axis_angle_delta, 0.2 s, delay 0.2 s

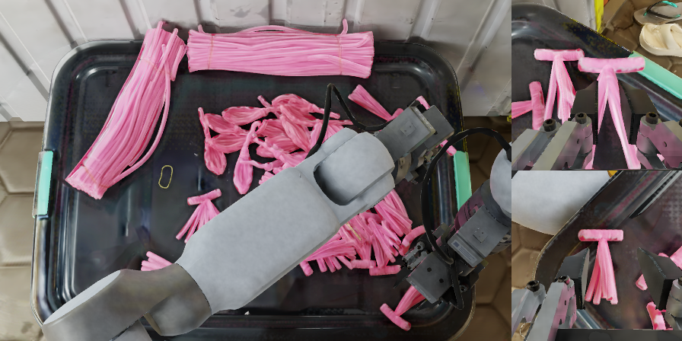R 246 -175 62, -32 34 -88, 72 69 0, 43. L 476 -223 55, 37 -53 -76, -82 -57 0, 19. Camera 95 48 1150, 30 0 -95, -1 -100 0

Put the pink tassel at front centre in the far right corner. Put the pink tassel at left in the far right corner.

right position: -0.4 0.1 -0.7; rotation: 0.30 0.54 0.79 0.3; gripper: 4.4
left position: 0.0 -0.2 -2.3; rotation: 0.98 -0.18 -0.05 0.3; gripper: 0.0
